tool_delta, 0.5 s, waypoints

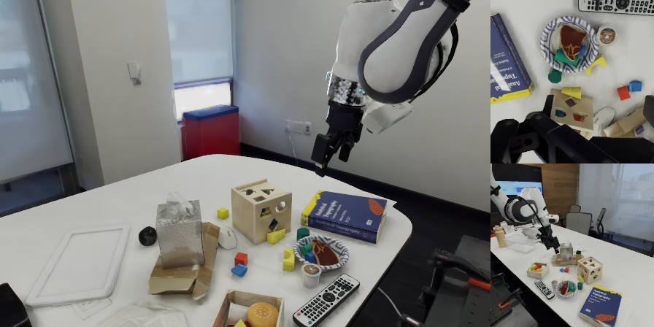R 189 284 690, -7 97 22, -72 10 -68, 87. Camera 599, -1 36 93, 100 2 0

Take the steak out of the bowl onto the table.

R509470719498484512479
